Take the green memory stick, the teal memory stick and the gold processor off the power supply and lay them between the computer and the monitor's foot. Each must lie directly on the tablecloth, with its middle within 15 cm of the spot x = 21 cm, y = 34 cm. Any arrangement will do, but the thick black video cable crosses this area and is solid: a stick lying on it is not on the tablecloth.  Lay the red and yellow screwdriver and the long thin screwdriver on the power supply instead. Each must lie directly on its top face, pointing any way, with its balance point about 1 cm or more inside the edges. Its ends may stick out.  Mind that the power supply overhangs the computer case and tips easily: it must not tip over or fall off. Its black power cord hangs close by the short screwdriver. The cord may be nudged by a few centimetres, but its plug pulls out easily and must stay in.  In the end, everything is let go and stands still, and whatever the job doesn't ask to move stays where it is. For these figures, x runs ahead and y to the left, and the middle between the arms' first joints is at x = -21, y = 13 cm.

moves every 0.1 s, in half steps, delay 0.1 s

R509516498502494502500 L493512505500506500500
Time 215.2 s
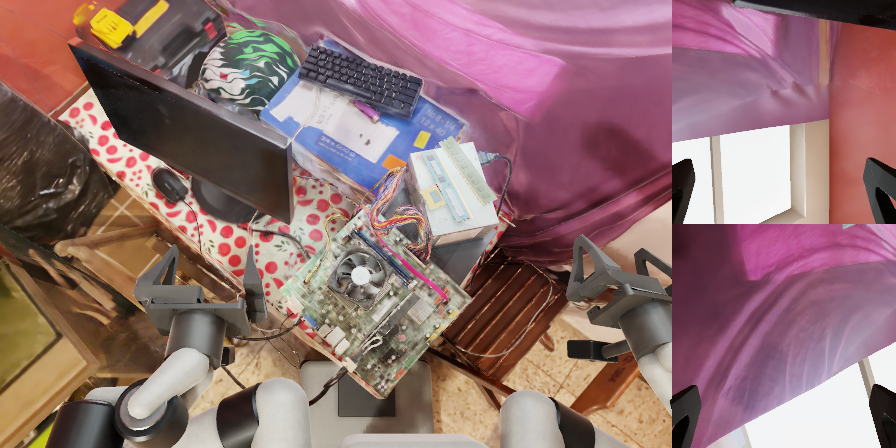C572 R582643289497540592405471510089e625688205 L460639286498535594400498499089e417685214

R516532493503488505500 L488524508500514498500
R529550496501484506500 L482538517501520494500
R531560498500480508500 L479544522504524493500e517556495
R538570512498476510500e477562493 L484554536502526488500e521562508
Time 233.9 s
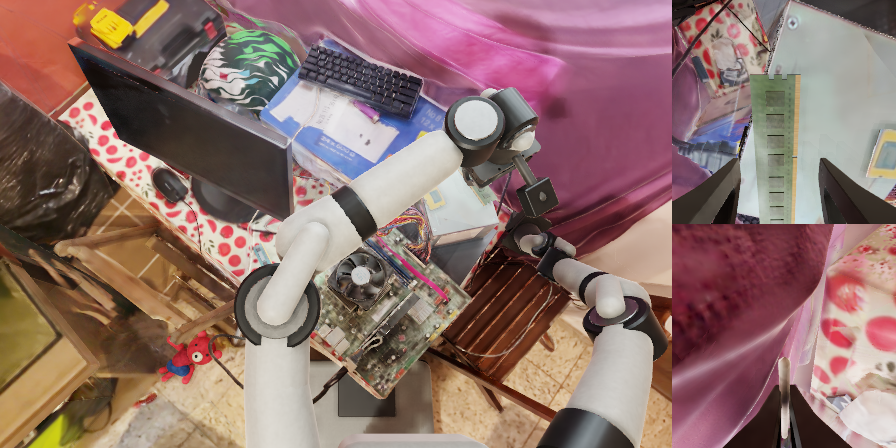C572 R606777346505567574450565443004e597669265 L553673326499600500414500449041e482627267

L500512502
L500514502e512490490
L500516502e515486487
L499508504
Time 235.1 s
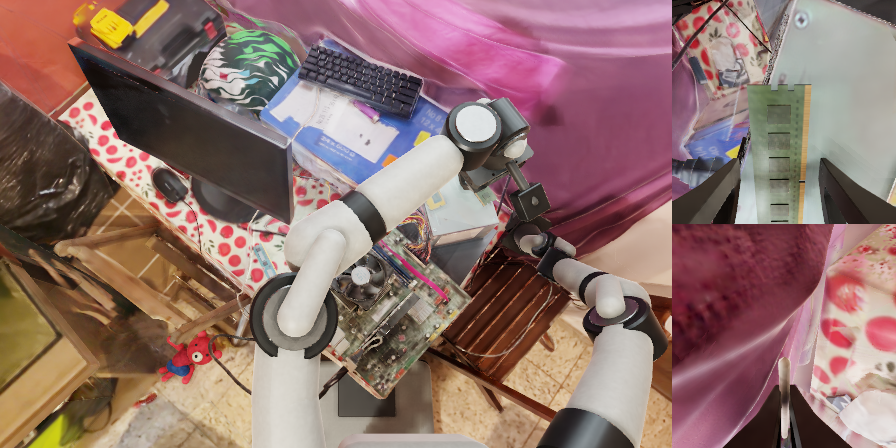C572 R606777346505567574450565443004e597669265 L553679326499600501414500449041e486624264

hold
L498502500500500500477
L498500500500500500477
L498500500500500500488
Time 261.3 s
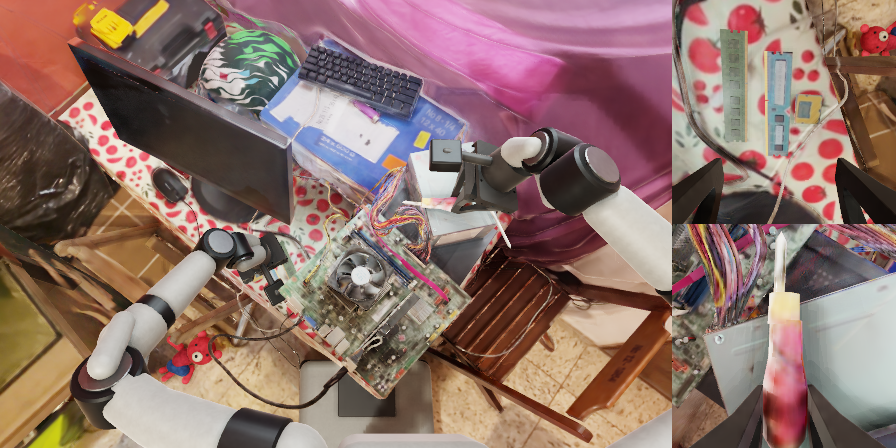C572 R543677315460591487508517598022e610635249 L455764309500600500414500450059e425661246

hold
hold
hold
R502500502500500500514
R502500502500500500512
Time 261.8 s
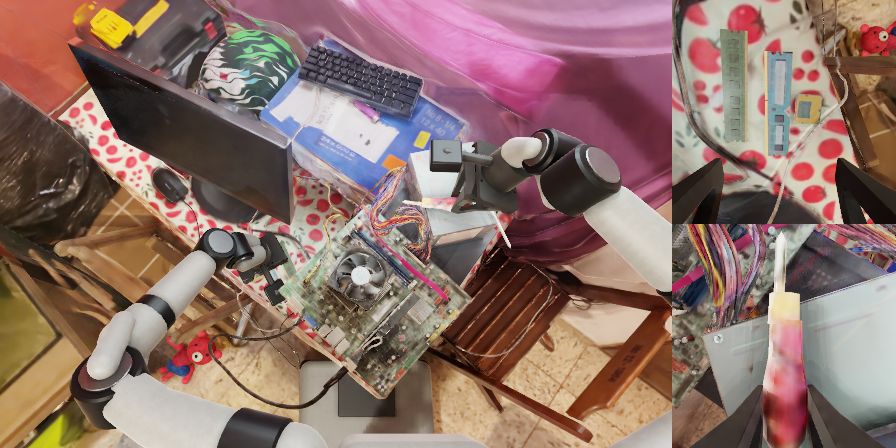C572 R543677315460591488508517598024e610635249 L455764309500600500414500450059e425661246

R500500502500502500509
hold
hold
hold
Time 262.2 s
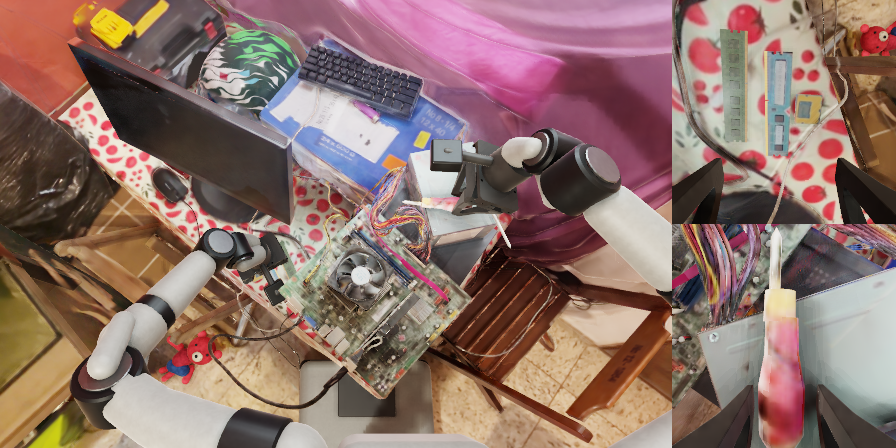C572 R543678315460591488509517598033e610635249 L455764309500600500414500450059e425661246

R502484500
R504468503
R511452508504502501500
R516442513508504500500
R533438517513508497515
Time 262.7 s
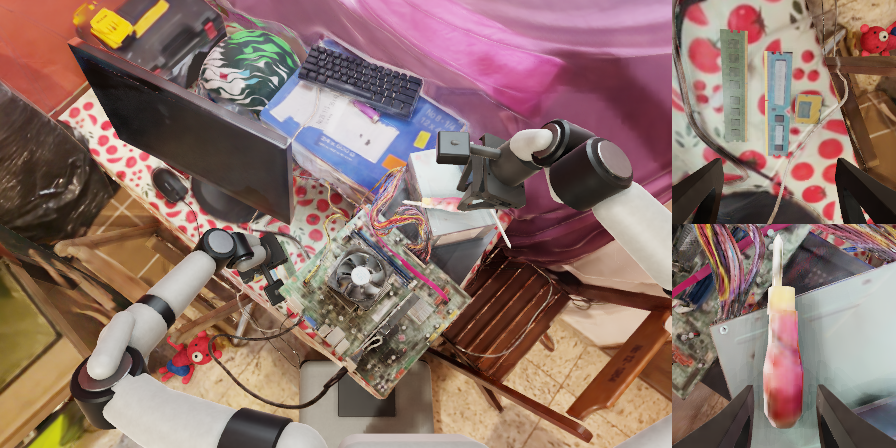C572 R545671316460591489510516598033e609632247 L455764309500600500414500450059e425661246

R547440520517510495515e502468462
R553440511516508499516e508470453
R551442500514504503509
R542454493505500503505
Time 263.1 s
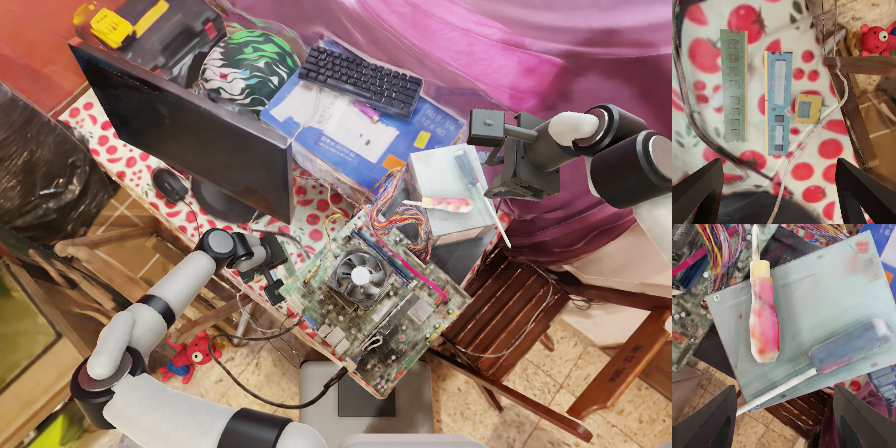C572 R554659319460592501515505599055e610628241 L455764309500600500414500450059e425661246

R537458491501498504500
R526466491
R520470492500498502500
R511482494e492486488
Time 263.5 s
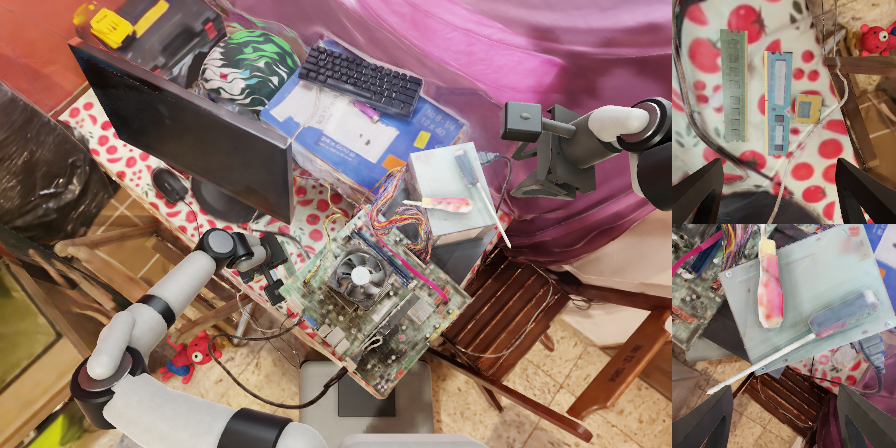C572 R560653317458591499513507599055e611626237 L455764309500600500414500450059e425661246

R504492501e491488492
R498496500
R498496500
hold
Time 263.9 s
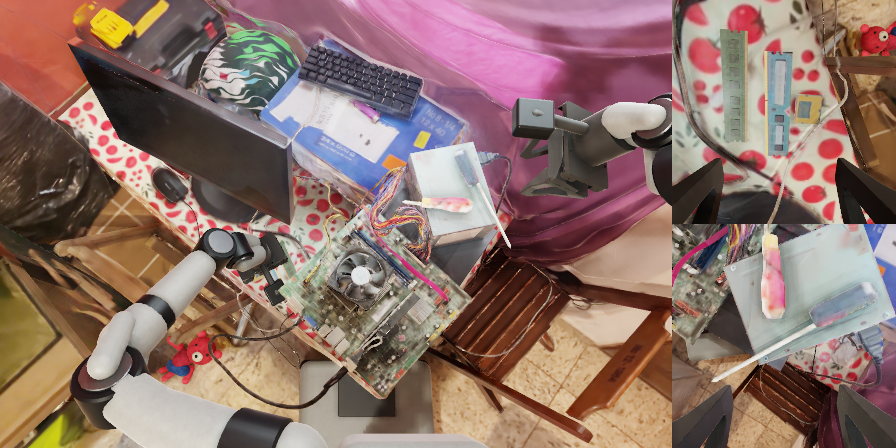C572 R561652317458591500513506599055e611625235 L455764309500600500414500450059e425661246

hold
hold
hold
hold
hold
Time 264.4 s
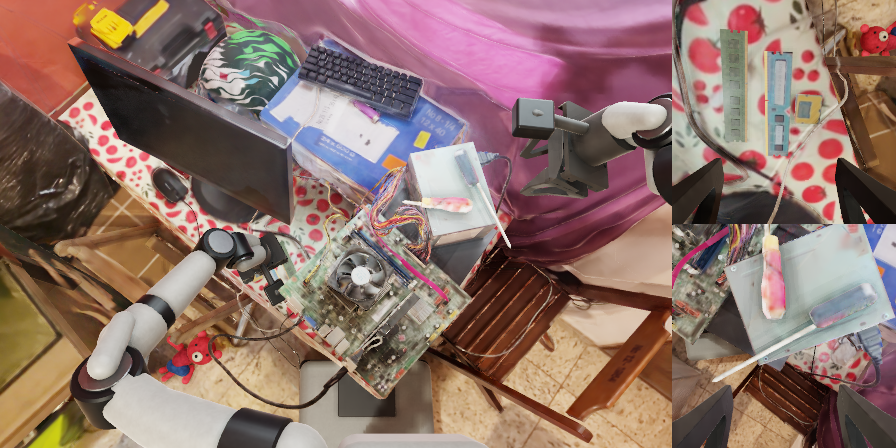C572 R561652317458591500513506599055e611625235 L455764309500600500414500450059e425661246

hold
hold
hold
hold
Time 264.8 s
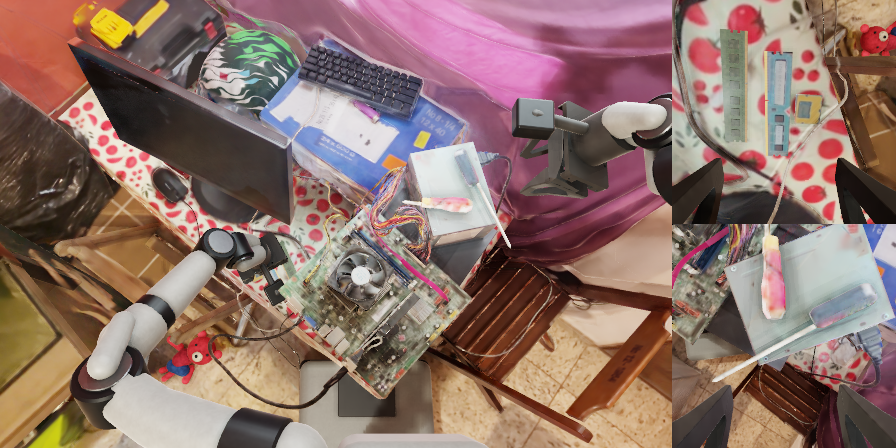C572 R561652317458591500513506599055e611625235 L455764309500600500414500450059e425661246

hold
hold
hold
hold
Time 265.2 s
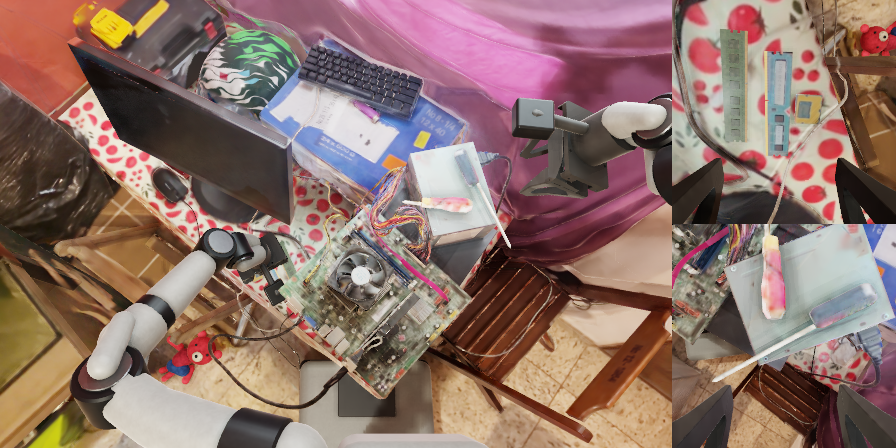C572 R561652317458591500513506599055e611625235 L455764309500600500414500450059e425661246

done
